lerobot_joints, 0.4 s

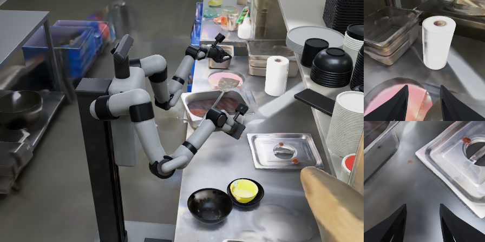R joints -20 19 -31 -124 29 73 -16, 503 78 166, 30 68 -67, 84 -52 -14, 39. L joints -4 15 64 -119 -9 59 -44, 447 635 259, 82 46 -34, 48 -87 0, 37. Torso joints 649. Base. Camera 430 -1488 1276, -9 82 -56, 99 11 0
{"right_j1.pos": -20.4, "right_j2.pos": 19.1, "right_j3.pos": -31.2, "right_j4.pos": -124.1, "right_j5.pos": 28.9, "right_j6.pos": 72.6, "right_j7.pos": -16.5, "right_grip.pos": 43, "left_j1.pos": -4.3, "left_j2.pos": 14.8, "left_j3.pos": 63.7, "left_j4.pos": -119.3, "left_j5.pos": -9.3, "left_j6.pos": 58.8, "left_j7.pos": -43.8, "left_grip.pos": 41, "t1.pos": 649.2, "forward.pos": 0.0, "left.pos": 0.0, "turn_left.pos": 0.0}

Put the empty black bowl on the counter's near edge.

{"right_j1.pos": -19.9, "right_j2.pos": 25.7, "right_j3.pos": -25.1, "right_j4.pos": -124.3, "right_j5.pos": 35.5, "right_j6.pos": 70.9, "right_j7.pos": -17.5, "right_grip.pos": 44, "left_j1.pos": -4.3, "left_j2.pos": 14.8, "left_j3.pos": 63.7, "left_j4.pos": -119.3, "left_j5.pos": -9.3, "left_j6.pos": 58.8, "left_j7.pos": -43.8, "left_grip.pos": 42, "t1.pos": 649.2, "forward.pos": 0.0, "left.pos": 0.0, "turn_left.pos": 0.0}
